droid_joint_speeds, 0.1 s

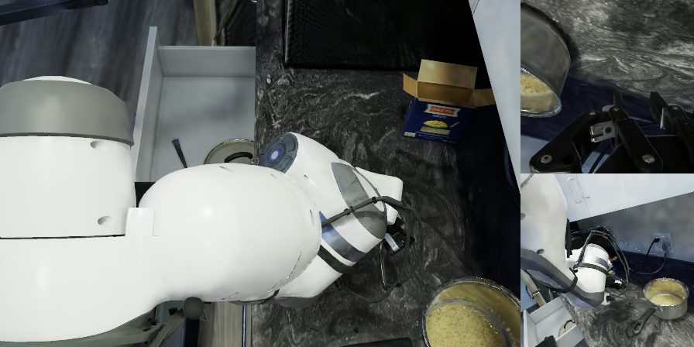R joints -54 32 59 -136 -129 157 92, 557 120 115, 62 7 -78, -32 93 -17, 34. Camera 320 -312 981, 0 54 -84, 100 -1 0

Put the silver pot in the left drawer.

[-0.08, -0.02, -0.06, 0.08, -0.01, 0.14, -0.12, 0.61]
